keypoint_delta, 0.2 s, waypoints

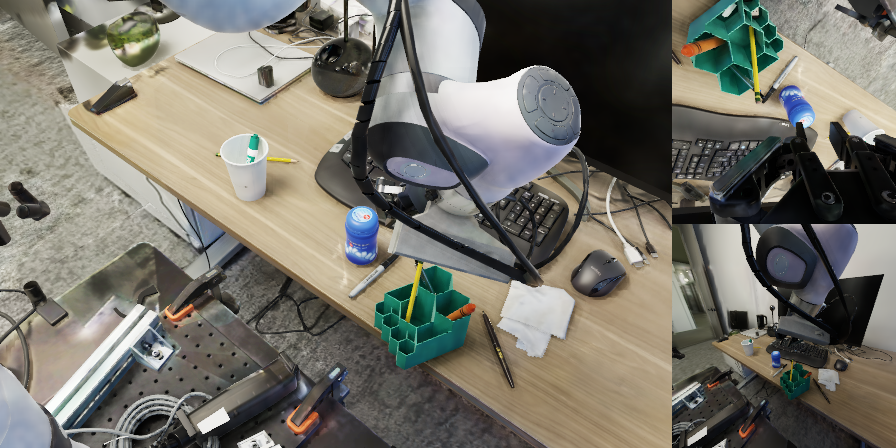R 83 583 555, -26 86 44, -95 -31 4, 30. Camera 817, -1 73 69, 100 1 0

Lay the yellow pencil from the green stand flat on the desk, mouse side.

R546525495484489516492491504
